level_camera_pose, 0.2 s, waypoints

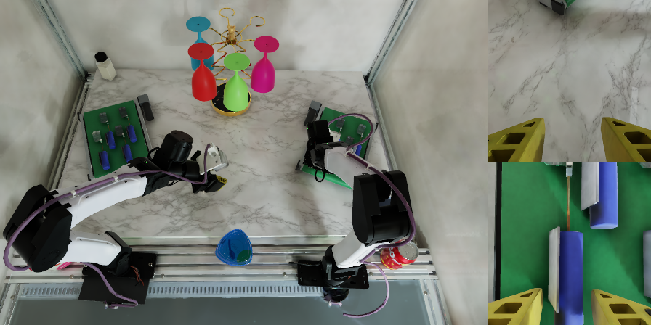R 280 893 515, 25 87 42, 91 -7 -40, 34. L -41 808 416, 77 60 21, 27 -1 -96, 40. Camera 946, 3 87 49, 100 -3 0
R570723379525587542591493460034 L490702354577560521527499404040

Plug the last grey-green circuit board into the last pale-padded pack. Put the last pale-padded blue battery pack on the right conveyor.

R570709379525587542592493460034 L490702354578559521527499404040
